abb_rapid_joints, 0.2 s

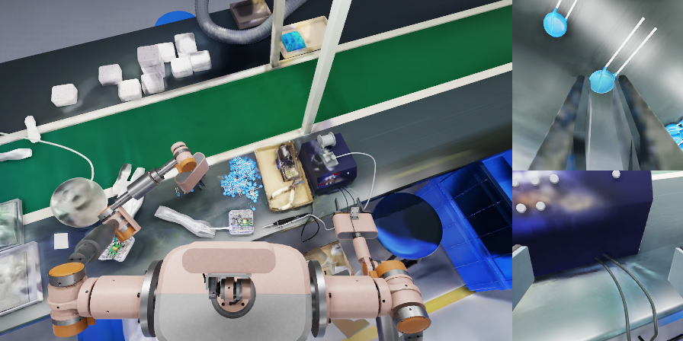R joints 61 -73 -80 -120 20 23 -1, 372 -408 99, 94 2 -35, 2 -100 0, 78. L joints -124 -82 143 -94 -39 104 -115, 461 183 42, -6 -11 -99, 83 -56 1, 12. Camera -49 -40 1269, 43 -1 -90, 0 -100 1
T_ROB_R: MoveAbsJ [60.6,-73.2,-80.4,-120.3,20.1,22.9,-0.9], vmax, fine, tool0;
T_ROB_R: g_MoveTo 78.0;
T_ROB_L: MoveAbsJ [-124.5,-82.5,143.4,-93.7,-39.4,104.2,-115.0], vmax, fine, tool0;
T_ROB_L: g_MoveTo 11.6;

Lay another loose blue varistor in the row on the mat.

T_ROB_L: MoveAbsJ [-123.1,-81.8,143.5,-91.5,-38.4,101.5,-113.6], vmax, fine, tool0;
T_ROB_L: g_MoveTo 7.1;
